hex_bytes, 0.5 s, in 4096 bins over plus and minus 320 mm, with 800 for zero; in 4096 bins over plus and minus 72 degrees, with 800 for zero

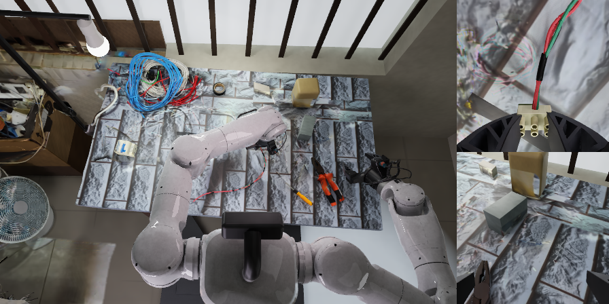R 464 1128 367, -30 60 74, 92 0 38, 89. L 130 1251 476, -4 100 7, -85 0 -53, 25. Camera 1292, 0 94 34, 100 0 0

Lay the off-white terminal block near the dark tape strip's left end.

80080080080080080001577D8027A27DB8475C1FFF
